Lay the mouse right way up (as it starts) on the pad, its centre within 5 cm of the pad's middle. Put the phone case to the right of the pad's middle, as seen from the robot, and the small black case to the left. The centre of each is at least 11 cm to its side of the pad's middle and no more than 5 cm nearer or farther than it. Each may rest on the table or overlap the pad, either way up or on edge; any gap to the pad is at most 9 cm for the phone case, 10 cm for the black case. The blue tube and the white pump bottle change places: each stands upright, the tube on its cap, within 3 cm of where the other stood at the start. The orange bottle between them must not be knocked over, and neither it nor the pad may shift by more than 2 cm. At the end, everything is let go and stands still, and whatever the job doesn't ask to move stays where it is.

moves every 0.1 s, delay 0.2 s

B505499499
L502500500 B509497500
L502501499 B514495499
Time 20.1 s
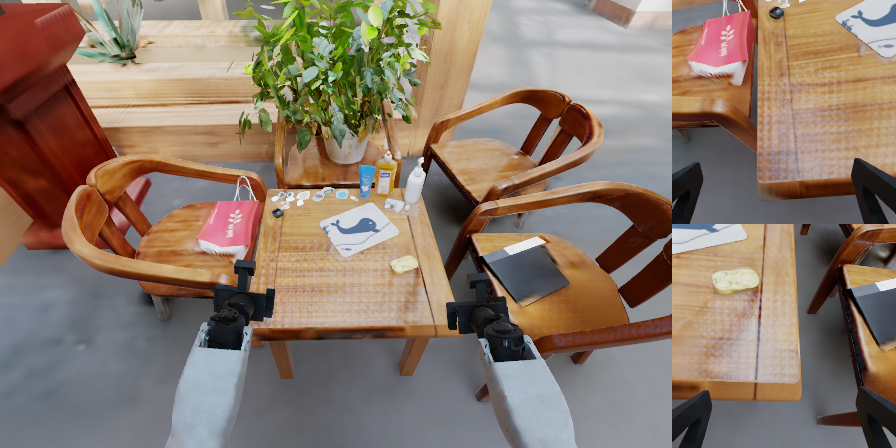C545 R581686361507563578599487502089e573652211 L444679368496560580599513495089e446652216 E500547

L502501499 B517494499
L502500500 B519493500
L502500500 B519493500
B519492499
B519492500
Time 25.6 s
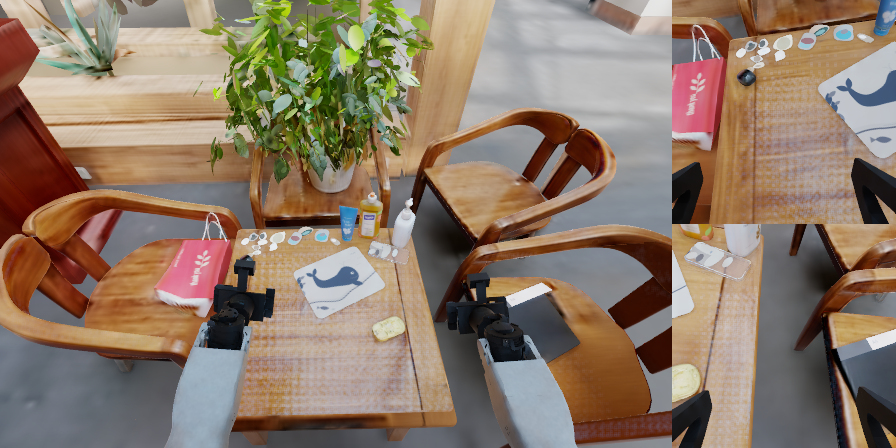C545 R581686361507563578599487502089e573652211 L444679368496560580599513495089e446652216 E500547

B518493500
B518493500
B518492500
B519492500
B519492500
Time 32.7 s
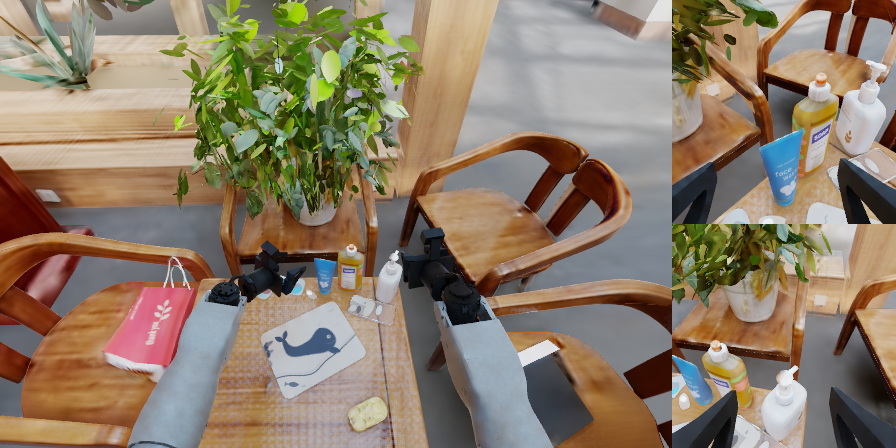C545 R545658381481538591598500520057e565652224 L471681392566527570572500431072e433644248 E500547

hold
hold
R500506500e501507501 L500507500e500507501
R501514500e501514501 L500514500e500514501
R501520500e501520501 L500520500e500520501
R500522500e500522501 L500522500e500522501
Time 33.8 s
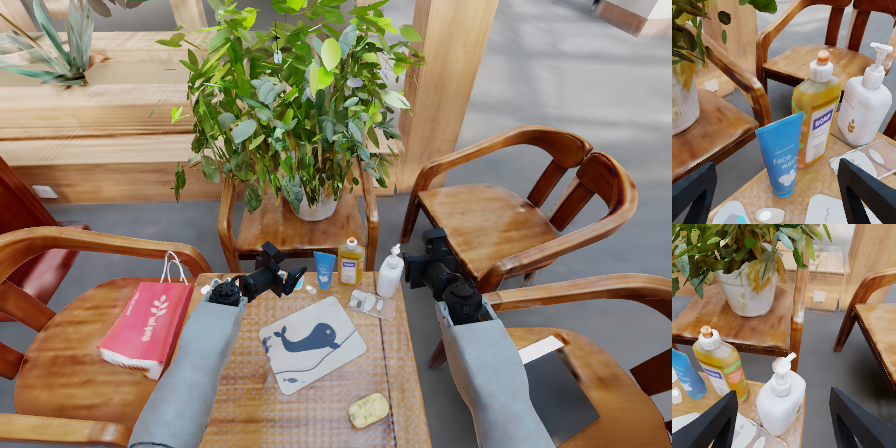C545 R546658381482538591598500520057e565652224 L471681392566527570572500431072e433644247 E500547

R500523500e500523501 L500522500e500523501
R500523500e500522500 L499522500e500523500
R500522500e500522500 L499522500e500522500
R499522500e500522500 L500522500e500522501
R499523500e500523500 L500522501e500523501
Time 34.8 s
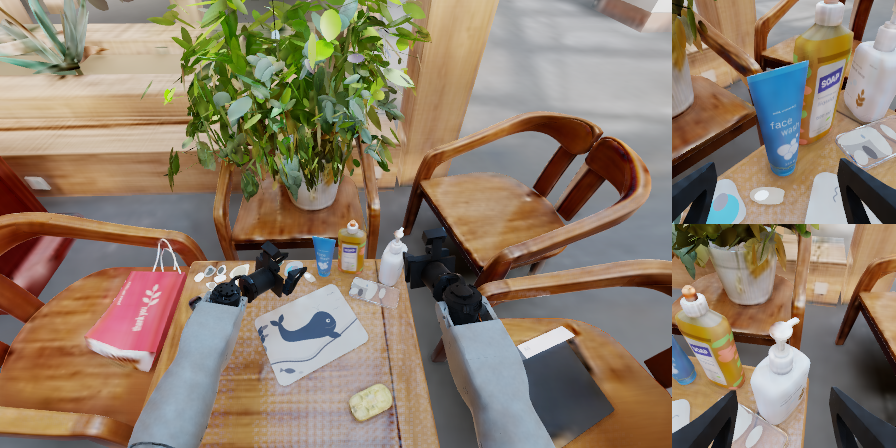C545 R546658381482538591598500520057e565652224 L471681392566527570572500431072e433644247 E500547

R500523500e500523500 L499522501e500522501
R500517500e500517500 L499516501e500516501
R500511500e500511500 L499510501e500511501
R500505500e500507500 L499505500e500506500
R500503500e500506500 L500504500e500506500
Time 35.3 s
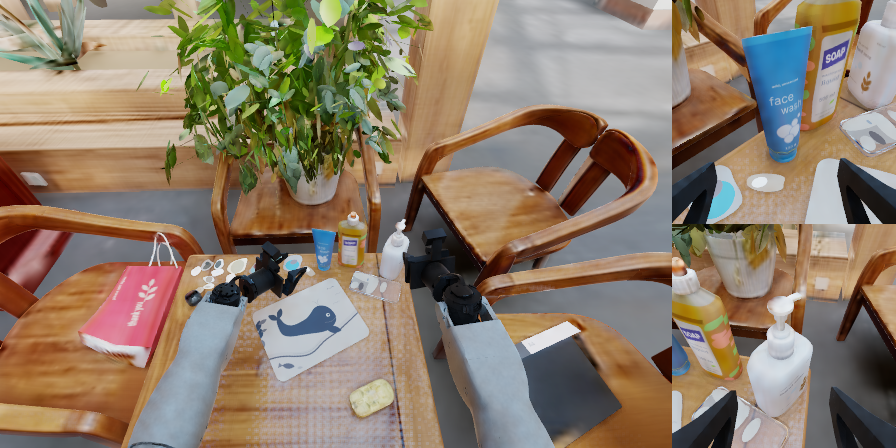C545 R546659381482539590598500520057e565652224 L471682392566527570572500431072e433644247 E500547

R500503500e500507500 L500504500e500507500
R500503500e500508500 L500504501e500507500
R500504500e500507500 L500505500e500507500
R500504500e500506500 L500503501e500505501
R500504500e500506500 L500503500e500506500
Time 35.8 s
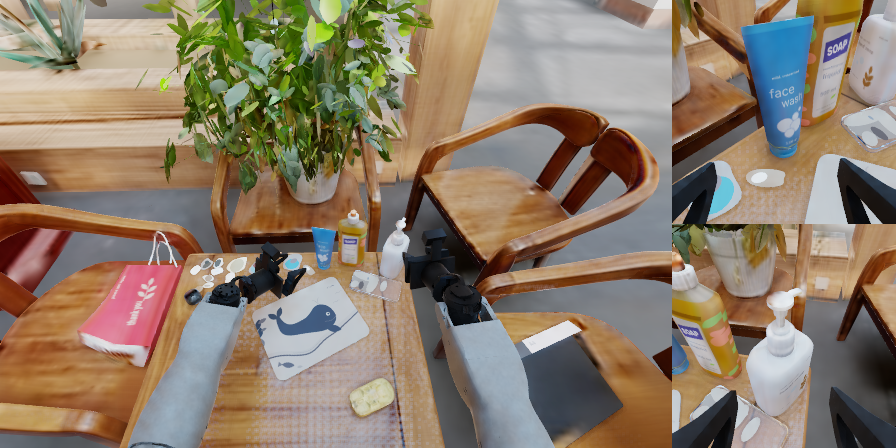C545 R546659381482538591598500520057e565652224 L471682392566527570572500431072e433644247 E500547

R500504500e500506500 L501503500e500506500
R500505500e500506500 L501505500e500506500
R500504500e500505500 L500504501e500505501
R499504500e500506500 L499503501e500505501
R499504499e500507500 L500504501e500506500
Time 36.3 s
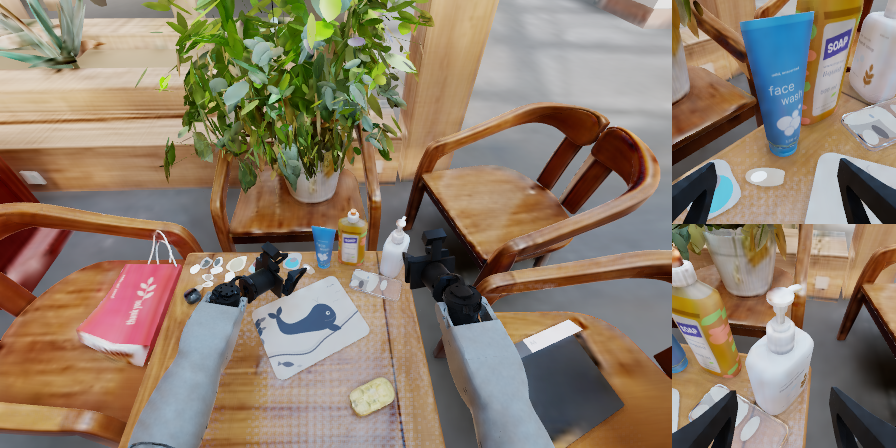C545 R546659381482538591598500520057e565652224 L471682392566527570572500431072e433644247 E500547

R500504500e500506500 L500504500e500506500
R500504500e500506500 L500504500e500506500
R500503500e500506501 L500503500e500506500
R500503500e500506500 L500502501e500506500
R500503500e500505500 L500503501e500504501
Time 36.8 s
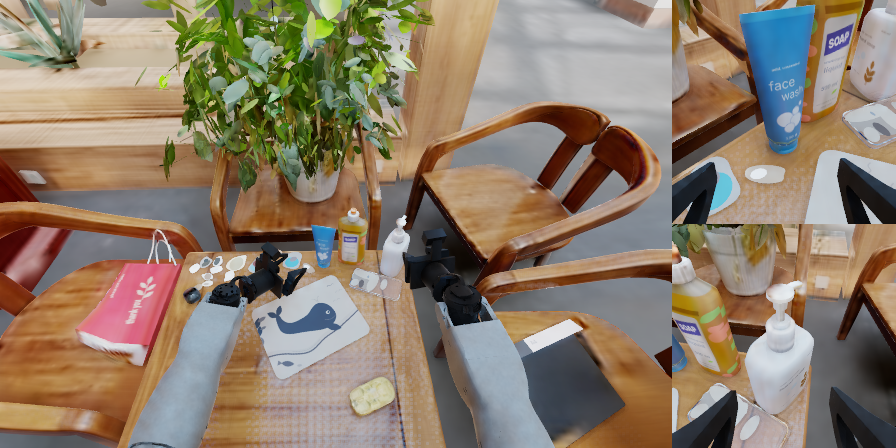C545 R546659381482538591598500520057e565652224 L471682392566527570572500431072e433644247 E500547

Re500503500 Le500502501
Re500502500 Le500502500
Re500502500 Le500502500
hold
R500502500
hold
hold
R500502500
hold
R500502500
R500502500
R500502500
hold
R500502500
hold
hold
R500502500
hold
R500502500
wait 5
R498505510 L508504508
R495510520 L516507515
R491513535500499501500 L527510526
R488513543 L535509533
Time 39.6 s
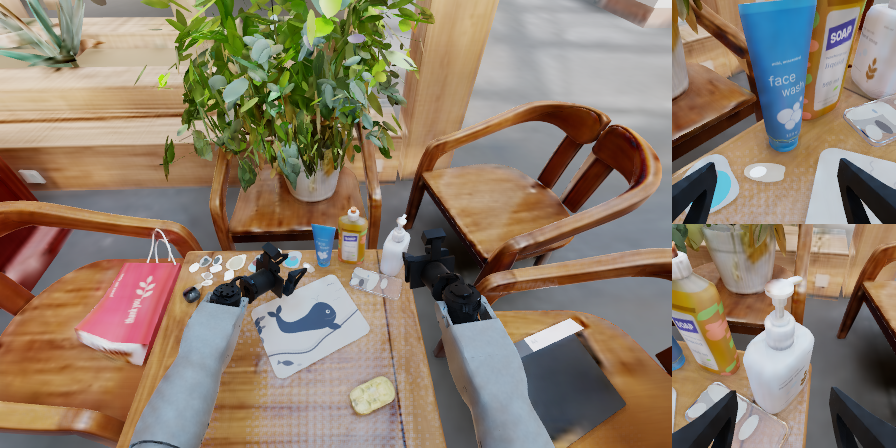C545 R546661383482539590598500520057e565652227 L472684393566528570573500431072e435644249 E500547

R487510541 L533507533
R488507535 L527505528
R491506526 L519504522
R493507521e502495521 L514505517
R493506517e503496518 L510504514
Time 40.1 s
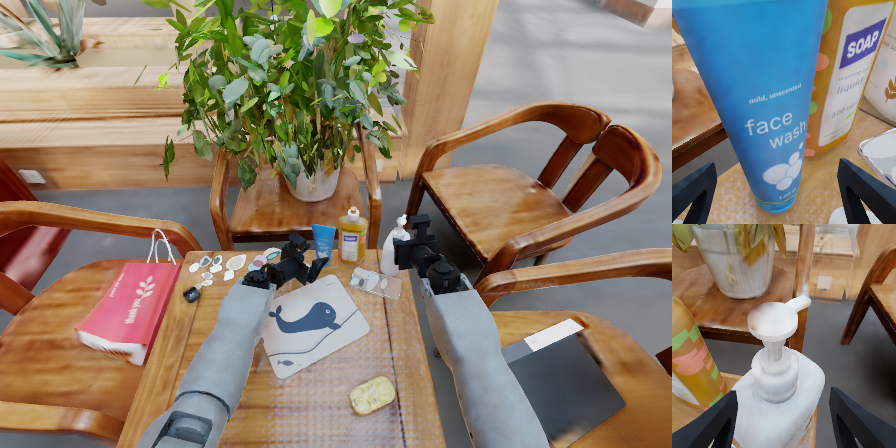C545 R543667400482539590598500520057e562648242 L487688406567527569572500431072e446639264 E500547

R494506514 L509505512
R501502510500500500460 L507503507500500499460
R501499505501500500460 L505502503500500499460
R499499501501500500474 L501501500500500500460
R499500500500500500484 L500501500501500500466
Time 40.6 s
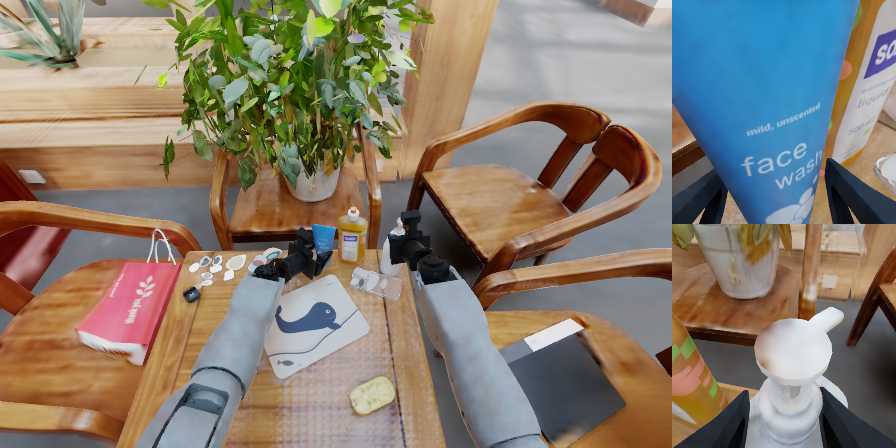C545 R540670406481539590598501521037e562646249 L490690411566527570573499431053e450635272 E500547

R499500500500500500484 L499502500500500500466
R499499501501500500484 L499501501500500500466
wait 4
R500488500 L497489500
R500475499 L495477500
R492467489 L485470497
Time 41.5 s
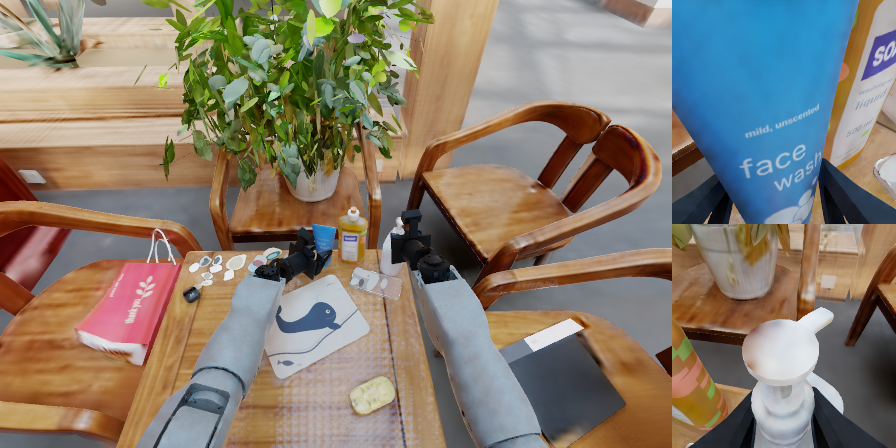C545 R540670406481540590598501520032e562646249 L491690411566527570573499431049e450635271 E500547

R484462482 L474472494
R473474466 L455484487
R463490452e493513459 L443497480
R452497447e490512455 L437504476
R451502447499498502490 L436507474
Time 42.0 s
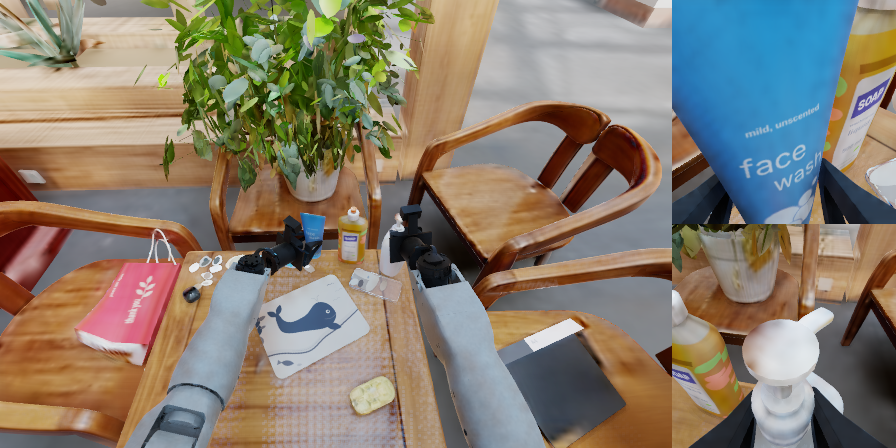C545 R535658396483539590598499519032e560648241 L481676408567526569572499431049e441638264 E500547

R450499460 L440505475
R445489473503501501490 L443503476
R437486490504500502490e475499500 L454499482
R431487500503499503490e476496514 L464499487
R440489524503499502490 L482499493
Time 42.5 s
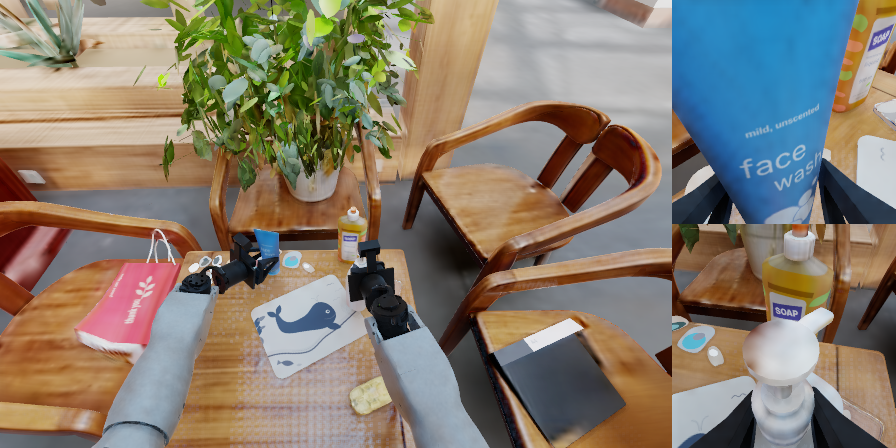C545 R509663374483543589598499520032e551651225 L451679396566528569573498431049e426640253 E500547

R452486543503501501490 L496498498
R473482563504502500490 L502498500
R485478572505501501490e496479573 L502498500
R494483571505501501490e506477573 L502498500
R500490572504501500490e507474572
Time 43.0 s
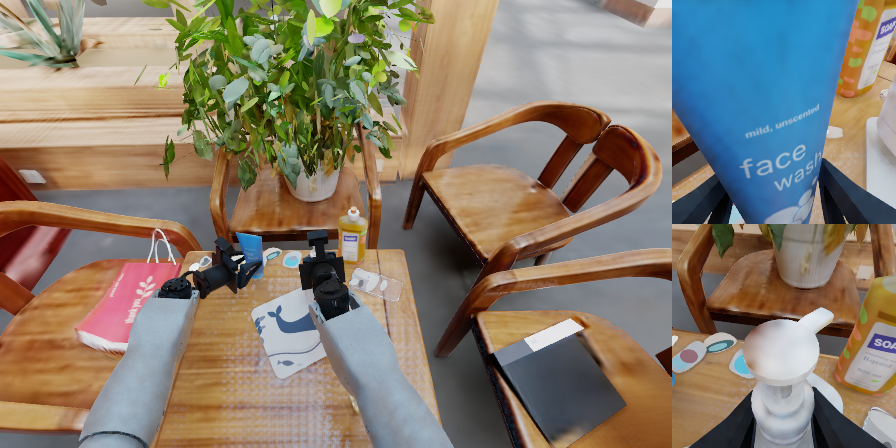C545 R484665387480543588598501522032e540646240 L443679393566528570573499432049e421640250 E500547

R504505555503501499490e506478555
R504515539503501499490e505484539
R504511521503501499490
R501507508
R497504502
